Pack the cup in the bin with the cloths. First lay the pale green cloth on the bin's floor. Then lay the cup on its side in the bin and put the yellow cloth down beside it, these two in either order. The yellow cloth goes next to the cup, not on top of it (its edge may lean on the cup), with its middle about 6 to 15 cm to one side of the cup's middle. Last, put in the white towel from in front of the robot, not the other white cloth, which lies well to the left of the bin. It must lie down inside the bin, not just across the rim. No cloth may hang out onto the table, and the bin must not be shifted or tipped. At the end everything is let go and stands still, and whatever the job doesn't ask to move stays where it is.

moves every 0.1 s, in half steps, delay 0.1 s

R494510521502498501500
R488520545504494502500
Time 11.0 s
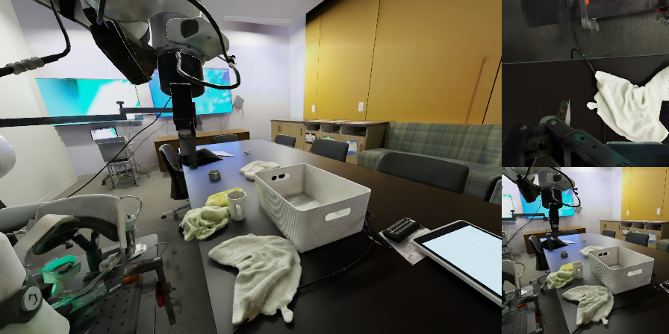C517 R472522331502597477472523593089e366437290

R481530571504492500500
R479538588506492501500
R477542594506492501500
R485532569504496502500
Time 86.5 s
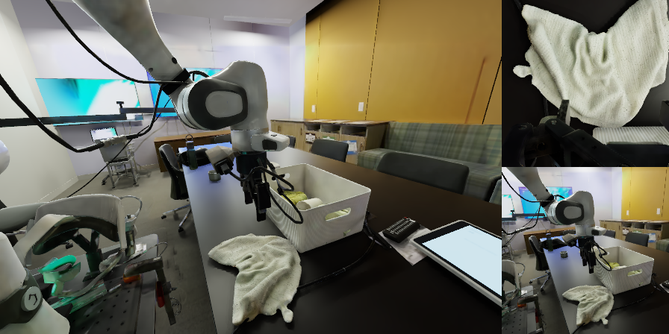C517 R500568357501600501466500594089e416433309

hold
R500498504
R500498504
R500498504
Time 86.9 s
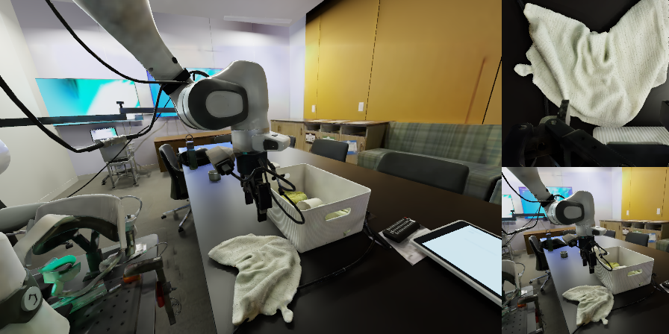C517 R500568356501600501465500594089e416433309

hold
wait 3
R502522501
R502546501
R500576500
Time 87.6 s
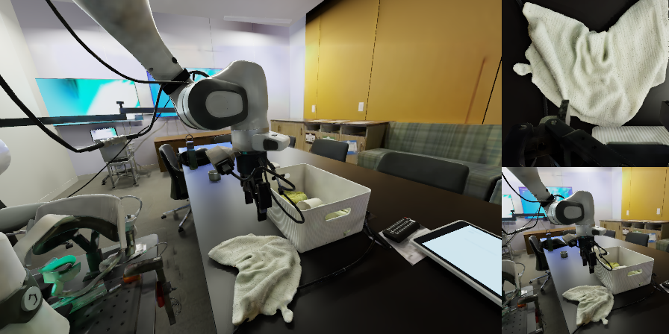C517 R500568357501600501465500594089e417434309

R498602499
R498610499
R500614500
R503614499
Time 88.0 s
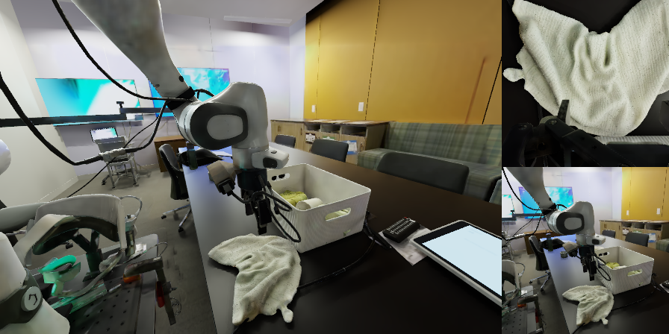C517 R500579357501600502465499594089e423436312

R503610499
R504606497
R505598498
R510586498
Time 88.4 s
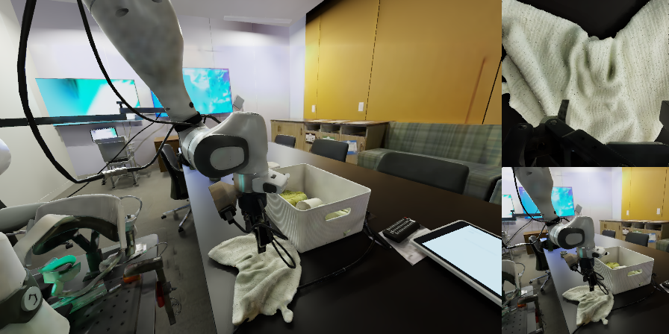C517 R499593357501600502465498594089e433441317

R513574497
R513562497
R513552496
R512546495
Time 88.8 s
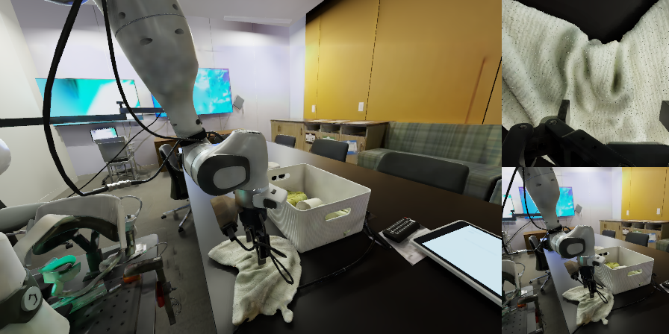C517 R499602358500600503465498594089e440446320

R509540496
R509538496
R507536495
R507536495
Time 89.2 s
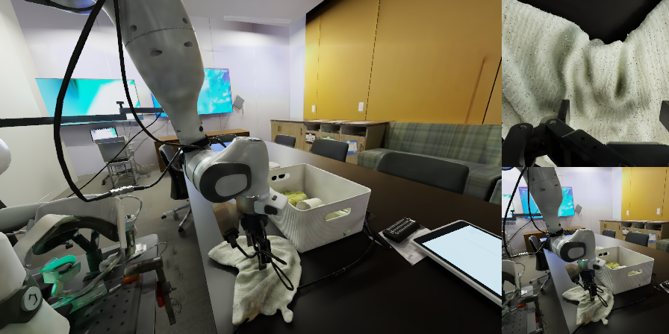C517 R499606358500600503465498594089e443448321

R507534495
R507528495
R507524495
R507520495
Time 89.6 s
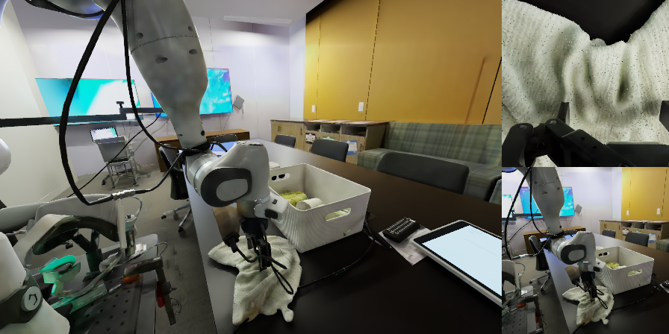C517 R499608358500600503465498594089e444450322

R507518495
R505518494
R505518494
R505516496
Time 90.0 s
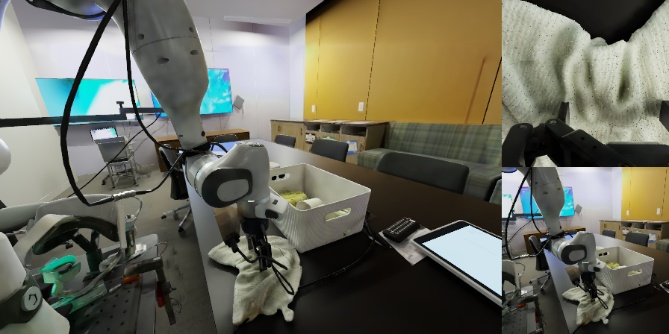C517 R500609357501600502465498594089e445450322

R503514499
R500508500
hold
hold
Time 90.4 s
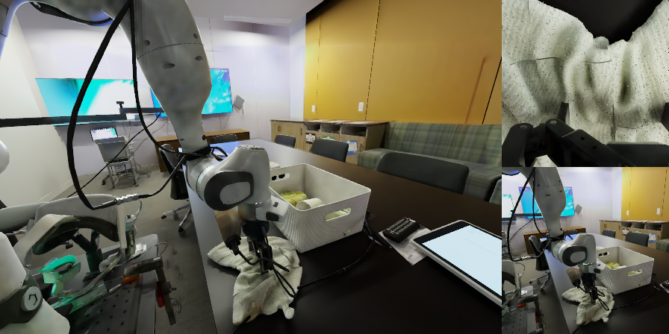C517 R500611357501600501465500594089e446452323

hold
hold
R498498499499500502460
R498498499499500502460
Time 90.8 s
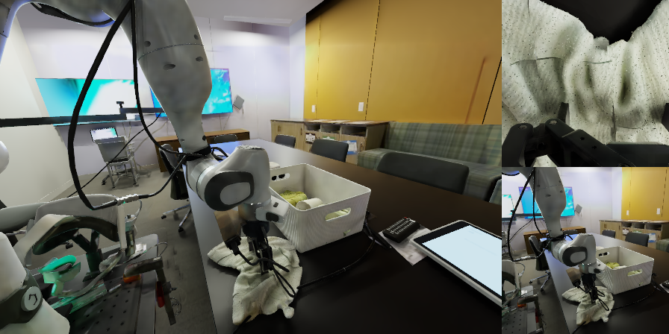C517 R500611357501600500465500594088e446452324

R497498501499500502460
R496498500499500502460
R494500499499500502460
R492500498499500502460
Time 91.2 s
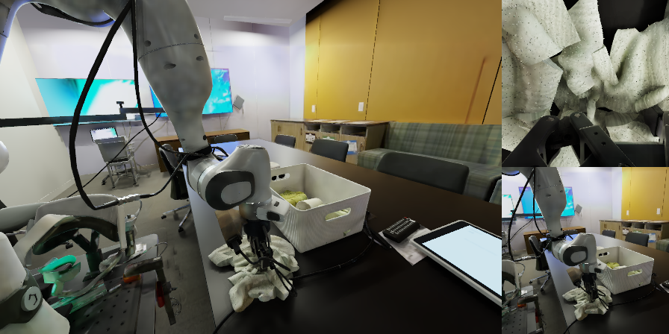C517 R501610358502600501465500594053e446452324

R489504495498500504460
R486510493498500504461
R484514492497500505472
R486514488497500505482
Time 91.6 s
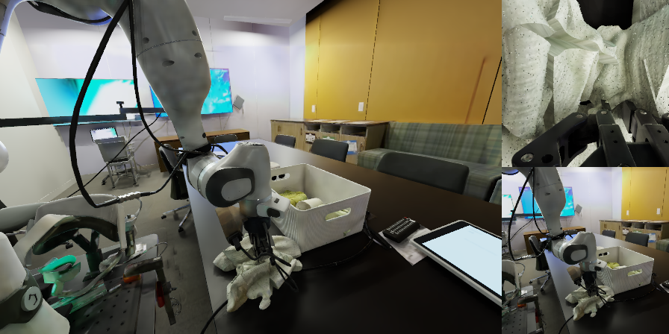C517 R502609359502600501465500594015e445451324

R490508488498500504488
R494504490499500502489
R496502491499500502489
R496502491
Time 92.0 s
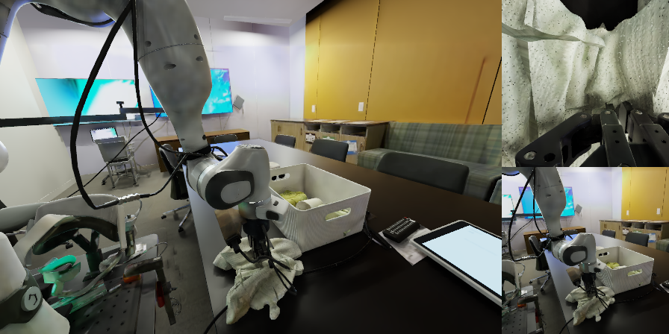C517 R501610358501600501465500594012e445452324

R496500494
R496500494
R498500495
R497474496
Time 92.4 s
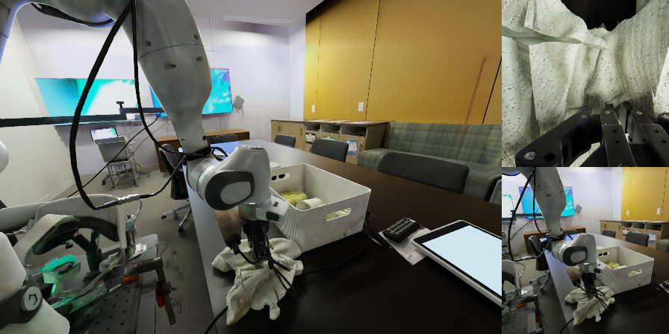C517 R500611357501600500466500594012e445452324

R498450499
R498406499
R498366504
R499334506
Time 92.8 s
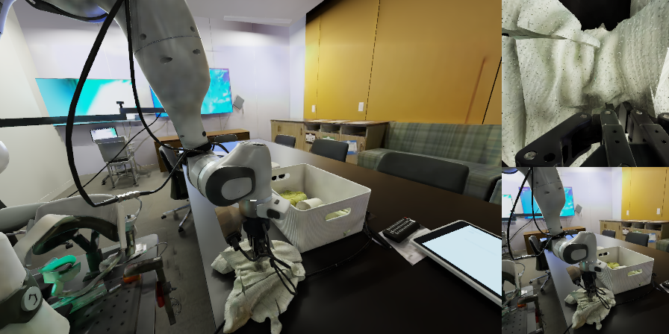C517 R501607356499600499466501594012e443449322

R497318510
R493358510
R487360511505498498490
R485360512505498498490
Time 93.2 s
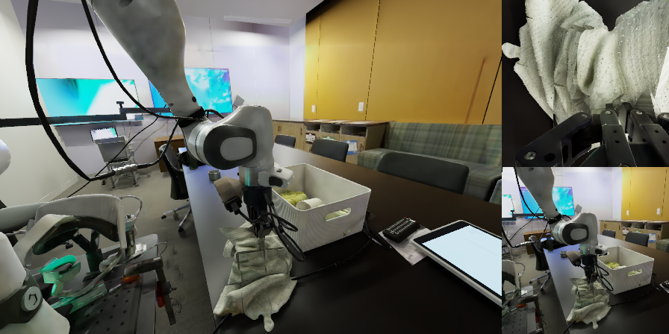C517 R502587355500600498466502594012e430440315

R488346514505498498490
R492332516506498496490
R494324520508498497490
R495322522508498497490
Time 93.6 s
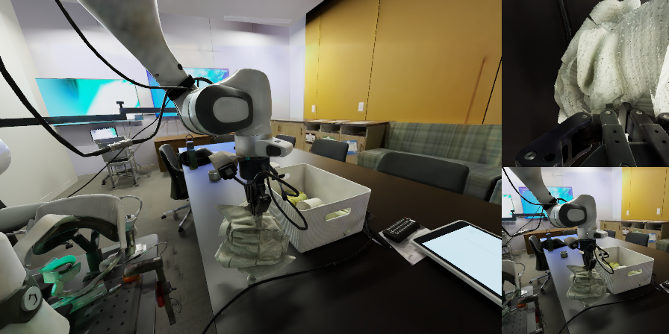C517 R501568355500600497467503594012e418434309

R495324522508496497490
R497326523508496497490
R496330525507496499490
R496332525507496499490
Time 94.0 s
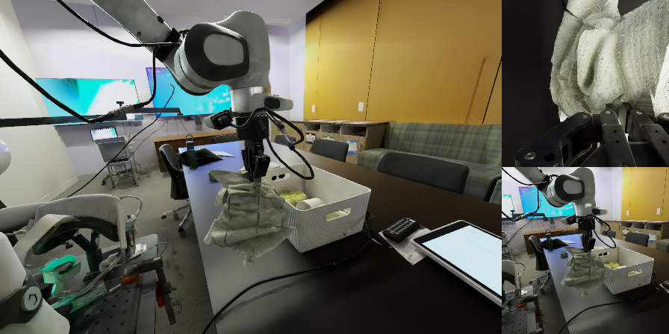C517 R501545354500600497468503595012e405431303

R497354528509496500490
R497376528509496500490
R497418528509494500490
R497448528509494500490
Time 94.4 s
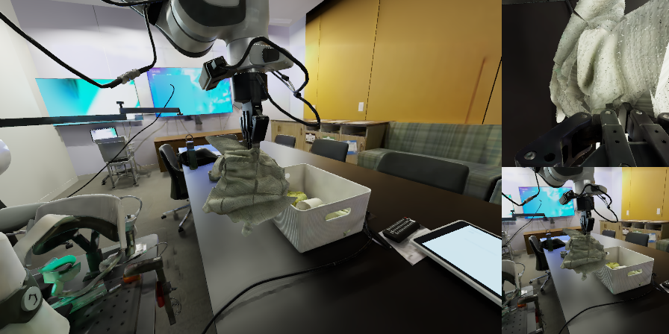C517 R501526354501600497468503595012e399430300

R497470528509494500490
R495478527509494500490
R497478528509494500490
R497478528507496499490
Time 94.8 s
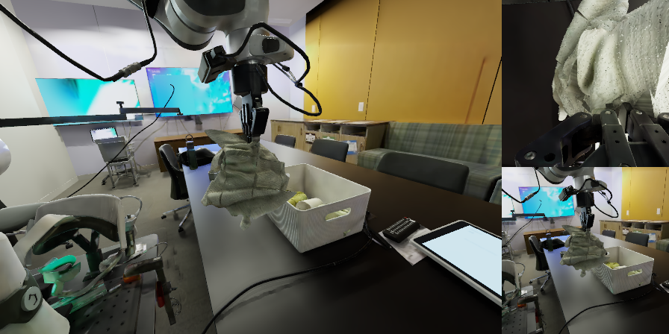C517 R501524354500600497468503595012e398430300

R497480523505496498490
R496484516
R496490507
R497494501
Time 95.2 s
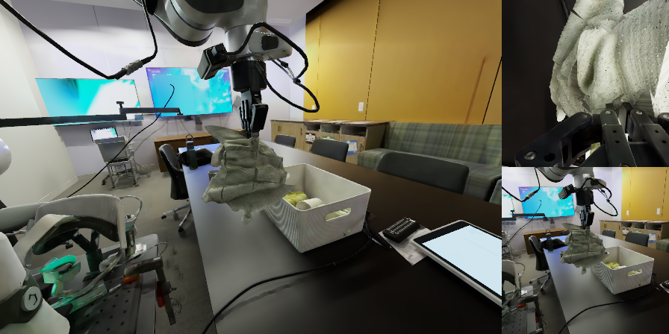C517 R501521358501600500466500594012e398430300

R499498497
hold
hold
hold
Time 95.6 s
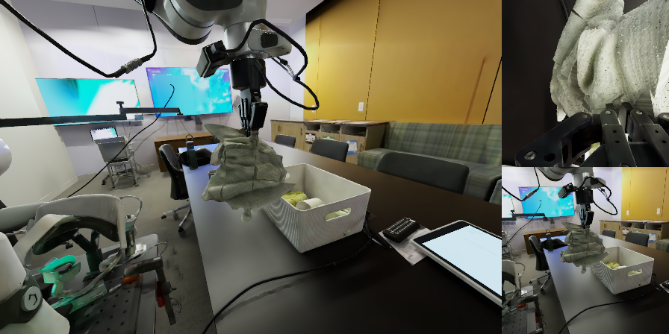C517 R501521358501600500466500594012e397430300

hold
hold
R517496520
R532492539
R550486560501500498490
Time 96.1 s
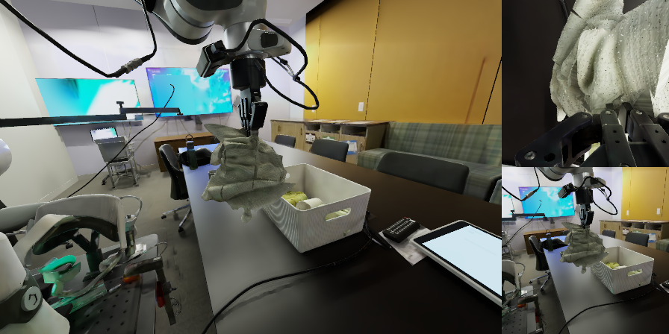C517 R501520358501600500465500594011e398430300

R565486574501502498490
R572488582
R559496564
R563498566498506499490
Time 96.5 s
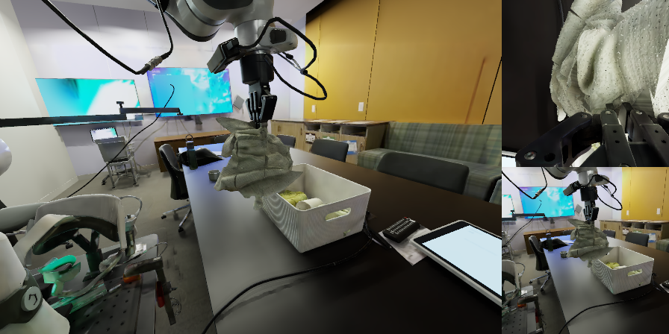C517 R507517367503600502464499593011e404431304

R565496570
R570492579499506497490
R557496563497504496490
R563500566496504495490
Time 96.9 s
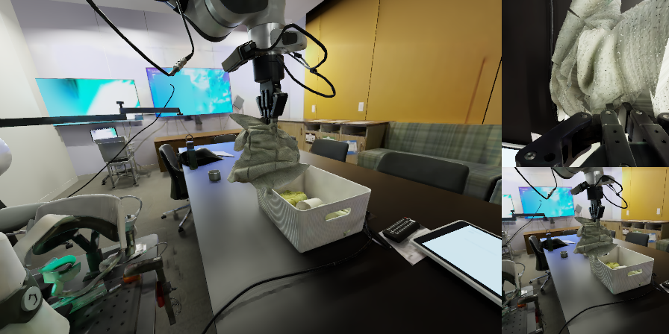C517 R515515376504600504465498593011e412433308

R566502568496504495490
R574500579496504495490
R562502563496504495490
R565506567496506495490
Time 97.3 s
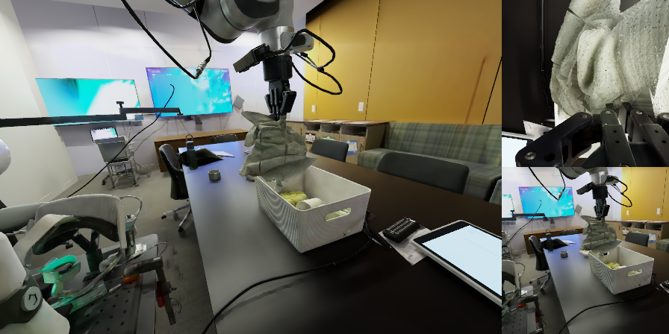C517 R522514385505600505464497593011e420435313

R567508570496506495490
R573508580494506495490
R562510568494504495490
R565516571494504495490
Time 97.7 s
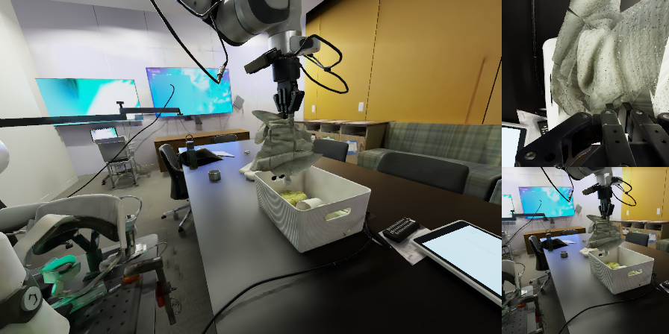C517 R529514393507600505465497594011e429439318

R570518574496504495490
R575518581496506494490
R562518568496506494490
R561532570496506494490
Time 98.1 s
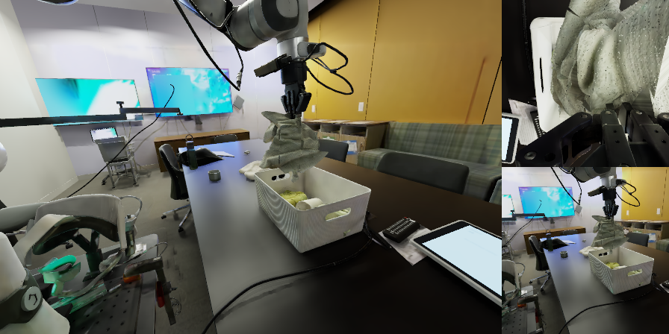C517 R537515402508600506465497593011e437446324

R562544572495504493490
R566552577495504493490
R555544564495504493490
R548560556495504493490
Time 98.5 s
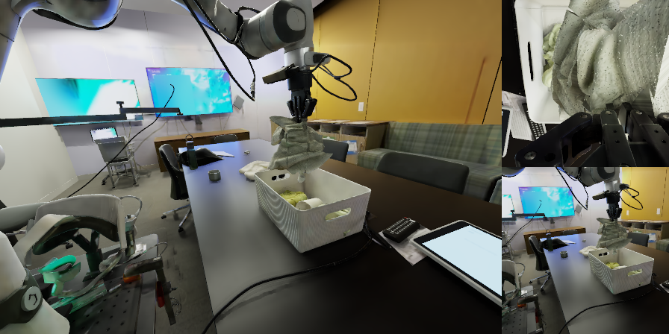C517 R544519410509599506465497593011e444453330

R542574549495506493490
R539586547495506493490
R534570540495504493490
R531576536497504492490
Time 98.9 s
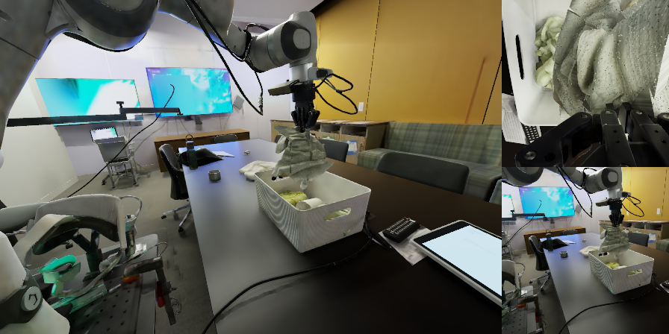C517 R547528414508600506465497594011e449461334

R526582532498504490490
R522594527497504489490
R518578523497504489490
R511584517496504491490
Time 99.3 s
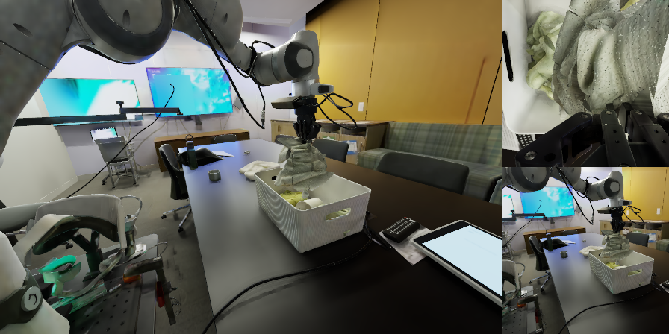C517 R550539417508600506466497594011e452466336

R509590514496502491490
R508600511496502491490
R507582508496502491490
R507586508494504490490
